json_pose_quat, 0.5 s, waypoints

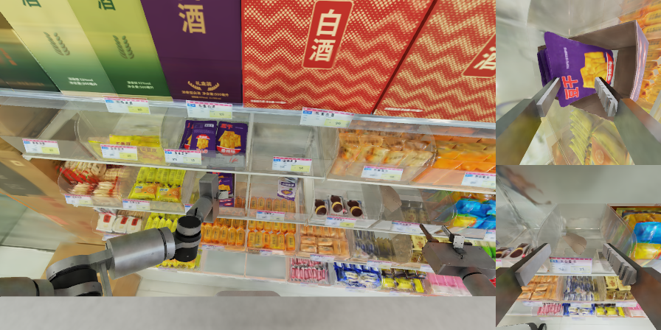R 357 -584 191, 92 -8 -38, -8 -100 0, 60. L 547 109 134, 78 -15 -61, -62 1 -79, 41. Base. Camera 84 2 904, 59 0 -81, 0 -100 0
{"right": {"position": [0.357, -0.584, 0.191], "rotation": [0.021, 0.829, -0.036, 0.558], "gripper": 0.060}, "left": {"position": [0.547, 0.109, 0.134], "rotation": [0.261, -0.608, 0.660, -0.357], "gripper": 0.041}, "base": [0.000, 0.000, 0.000]}

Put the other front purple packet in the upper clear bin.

{"left": {"position": [0.528, 0.107, 0.134], "rotation": [0.241, -0.619, 0.665, -0.342], "gripper": 0.032}}
